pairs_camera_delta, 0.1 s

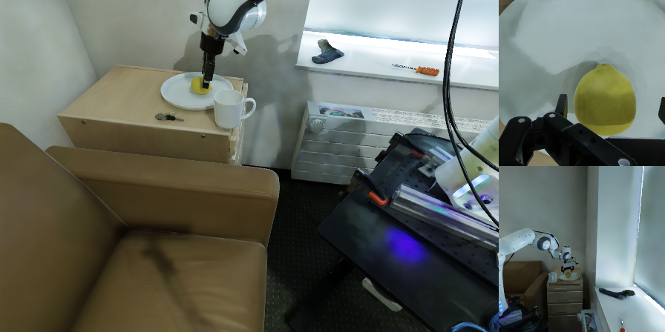R -159 -303 864, -30 64 71, 14 76 -64, 89. Camera 519, 6 -69 -72

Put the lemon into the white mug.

position x=-11 y=+2 z=+6 rotation rx=+0.9 ry=-0.7 rz=+0.7
